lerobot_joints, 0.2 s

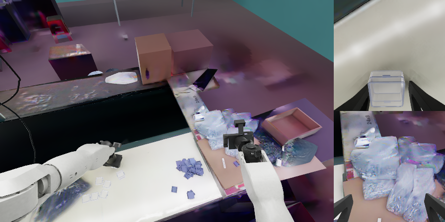R joints 6 -8 0 98 1 -40 0, 597 -281 260, 79 -7 -60, 2 -99 14, 89. L joints 44 39 -91 -49 87 44 -5, 534 366 14, 0 0 -100, -18 -98 0, 47. Torso joints -30. Base. Camera 161 59 980, 63 0 -77, 0 -100 0
{"right_j1.pos": 5.9, "right_j2.pos": -8.0, "right_j3.pos": 0.2, "right_j4.pos": 97.9, "right_j5.pos": 0.6, "right_j6.pos": -39.6, "right_j7.pos": 0.1, "right_grip.pos": 99, "left_j1.pos": 43.9, "left_j2.pos": 38.7, "left_j3.pos": -91.2, "left_j4.pos": -49.4, "left_j5.pos": 86.5, "left_j6.pos": 43.6, "left_j7.pos": -4.8, "left_grip.pos": 52, "t1.pos": -30.0, "forward.pos": 0.0, "left.pos": 0.0, "turn_left.pos": 0.0}

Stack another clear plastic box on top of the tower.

{"right_j1.pos": 5.9, "right_j2.pos": -8.0, "right_j3.pos": 0.2, "right_j4.pos": 97.9, "right_j5.pos": 0.6, "right_j6.pos": -39.6, "right_j7.pos": 0.1, "right_grip.pos": 99, "left_j1.pos": 43.9, "left_j2.pos": 38.8, "left_j3.pos": -91.2, "left_j4.pos": -49.5, "left_j5.pos": 86.5, "left_j6.pos": 43.6, "left_j7.pos": -5.0, "left_grip.pos": 43, "t1.pos": -30.0, "forward.pos": -0.2, "left.pos": -0.1, "turn_left.pos": 0.0}
